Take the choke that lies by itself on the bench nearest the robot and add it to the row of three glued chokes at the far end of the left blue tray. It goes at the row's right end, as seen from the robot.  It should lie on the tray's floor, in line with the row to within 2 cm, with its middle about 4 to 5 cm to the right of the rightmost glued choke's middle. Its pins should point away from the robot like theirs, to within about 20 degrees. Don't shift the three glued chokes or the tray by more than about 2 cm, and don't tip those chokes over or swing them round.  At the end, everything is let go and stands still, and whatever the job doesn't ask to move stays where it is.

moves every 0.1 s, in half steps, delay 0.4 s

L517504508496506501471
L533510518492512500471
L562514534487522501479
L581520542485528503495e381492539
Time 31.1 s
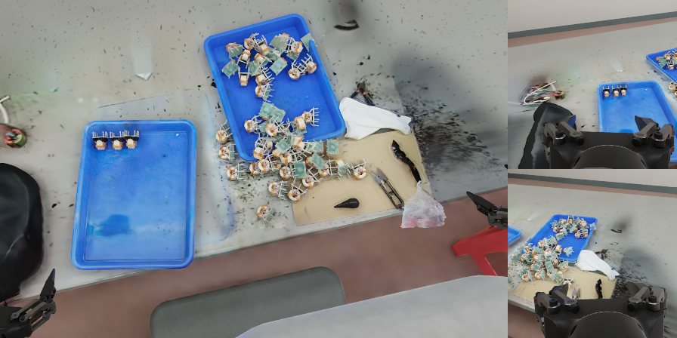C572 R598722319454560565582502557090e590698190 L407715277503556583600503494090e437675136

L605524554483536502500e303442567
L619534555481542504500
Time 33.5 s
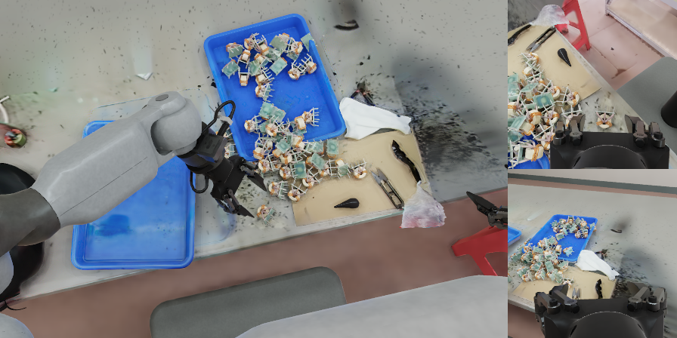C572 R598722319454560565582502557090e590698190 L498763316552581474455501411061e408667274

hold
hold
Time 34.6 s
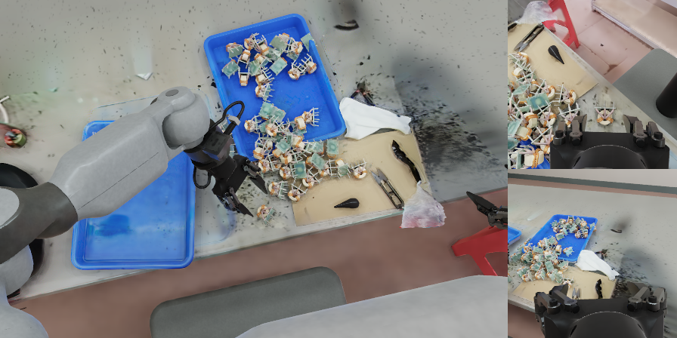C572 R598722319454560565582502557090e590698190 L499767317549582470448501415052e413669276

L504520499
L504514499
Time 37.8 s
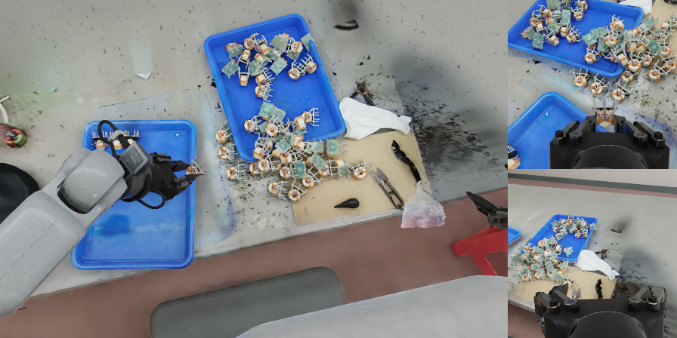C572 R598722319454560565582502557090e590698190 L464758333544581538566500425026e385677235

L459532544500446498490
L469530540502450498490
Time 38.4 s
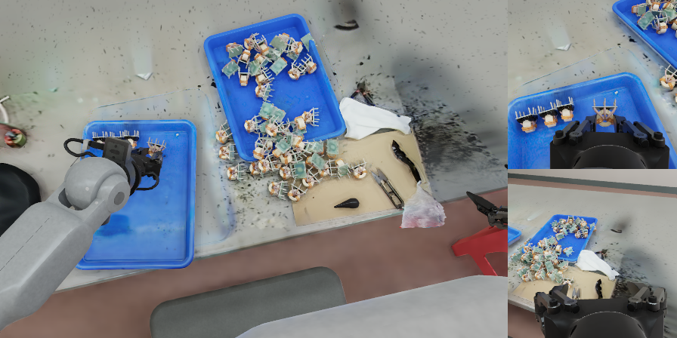C572 R598722319454560565582502557090e590698190 L443768348509581558599501483026e391685234

L500500508
L503498505
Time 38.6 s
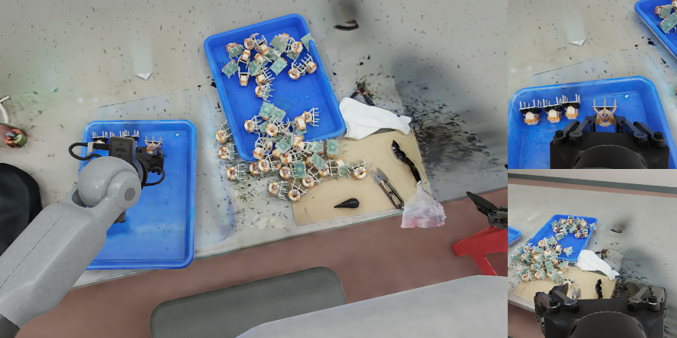C572 R598722319454560565582502557090e590698190 L443770349504581558600500492026e393688235

L501496504
L502496502
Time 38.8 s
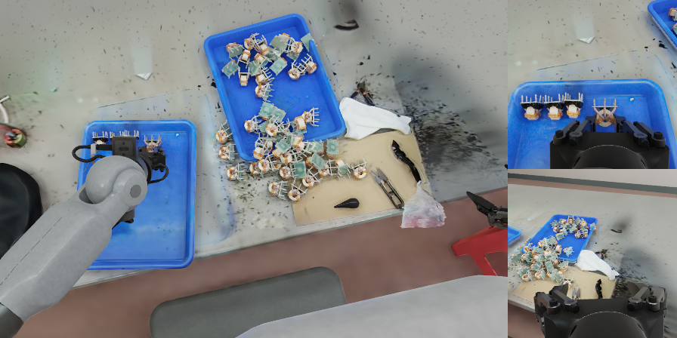C572 R598722319454560565582502557090e590698190 L442772351500582558600501499026e394687238

L503496503
L502496502
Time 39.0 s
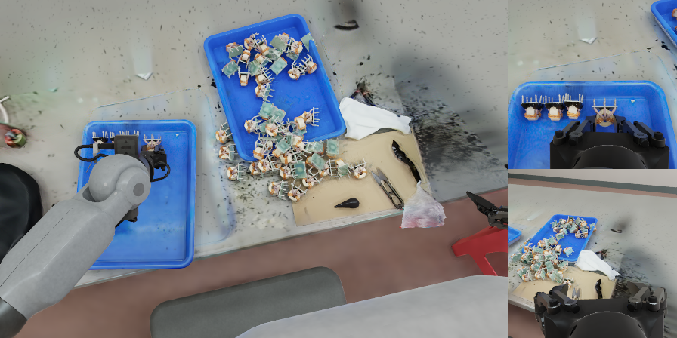C572 R598722319454560565582502557090e590698190 L442772351499582558600501500026e395688238

L502496502e495492505
hold
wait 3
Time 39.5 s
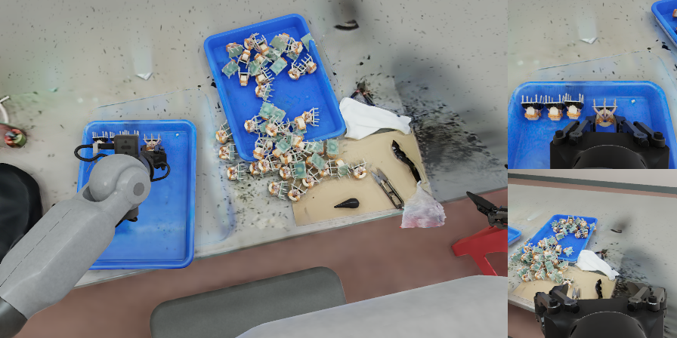C572 R598722319454560565582502557090e590698190 L443772351499582558600501501026e395687239

hold
hold
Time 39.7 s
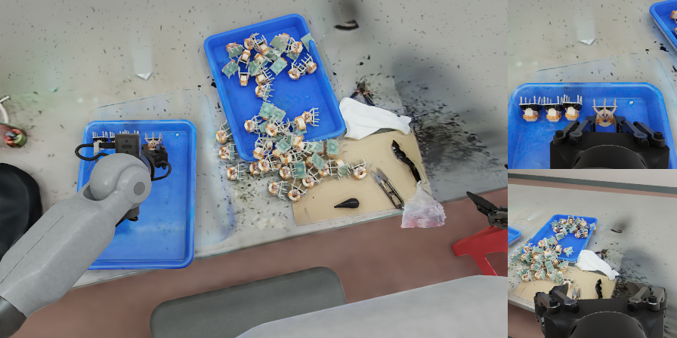C572 R598722319454560565582502557090e590698190 L443771352499581558600500501026e395687239

hold
hold
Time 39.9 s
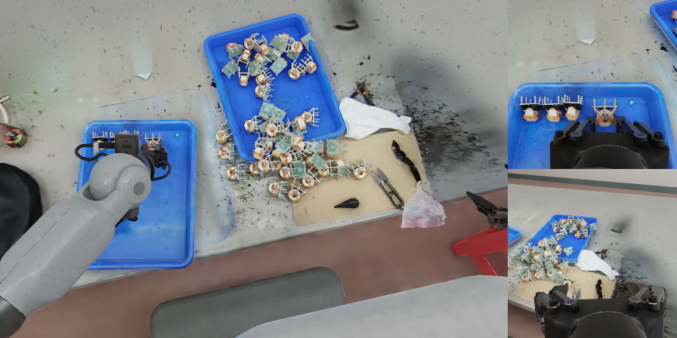C572 R598722319454560565582502557090e590698190 L443771352499581558600501501026e394687239

hold
L499504504
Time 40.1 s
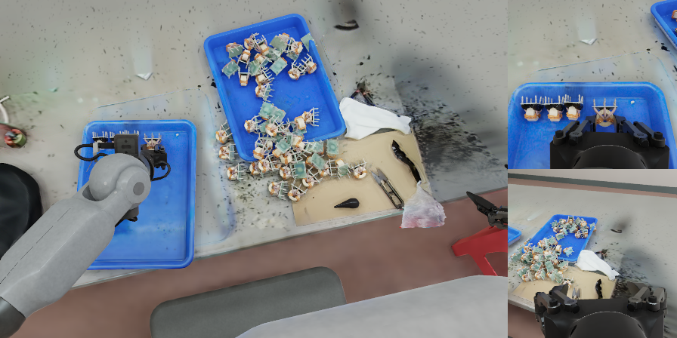C572 R598722319454560565582502557090e590698190 L442772352499581558600501501026e394687239

L497508505
L494510507e490482516
L499506506500502500490e487476520
L495506505
L495510505
L497512505
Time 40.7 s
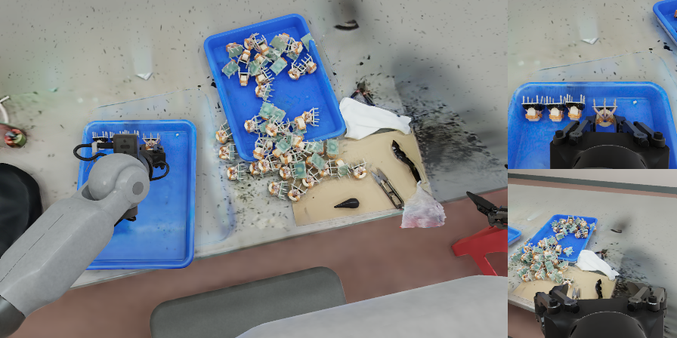C572 R598722319454560565582502557090e590698190 L442773352499581558600501501026e394686240

L499506504e493482515
L501508504500502498490e492478519
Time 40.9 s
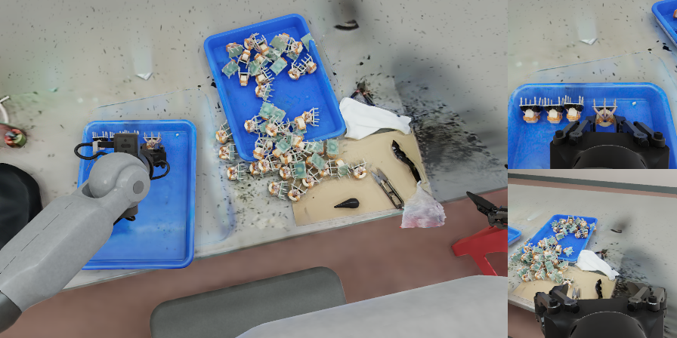C572 R598722319454560565582502557090e590698190 L442773353499581558600501500026e393684242

L497510503
L493512503
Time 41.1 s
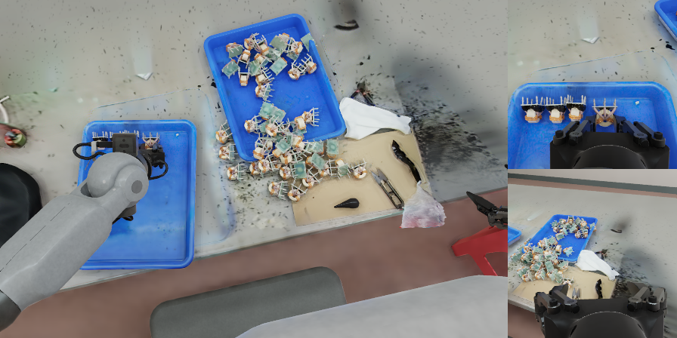C572 R598722319454560565582502557090e590698190 L441774353499582558600501500026e393684242

L498506502
L500500500
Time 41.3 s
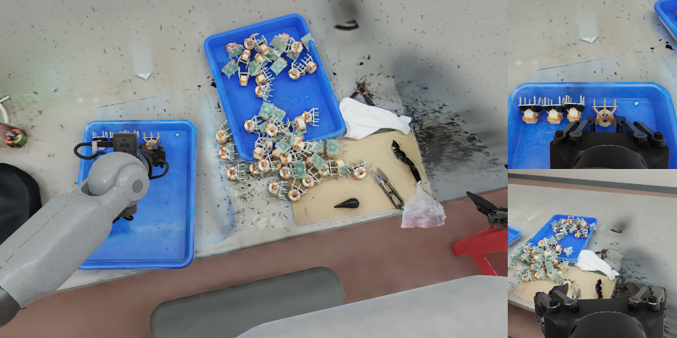C572 R598722319454560565582502557090e590698190 L441774353500581558600500500026e393682244

L500500500
hold
